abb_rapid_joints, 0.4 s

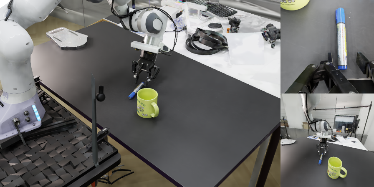R joints -6 55 4 -86 -16 106 -12, 535 -80 21, -56 -18 -80, -32 95 0, 50. Camera -383 -1014 907, 57 58 -59, 72 -70 0
MoveAbsJ [-6.1,55.0,3.8,-85.9,-15.8,106.4,-12.2], vmax, fine, tool0;
g_MoveTo 49.8;

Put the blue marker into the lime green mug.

MoveAbsJ [-6.4,53.9,3.8,-88.4,-15.7,109.0,-11.6], vmax, fine, tool0;
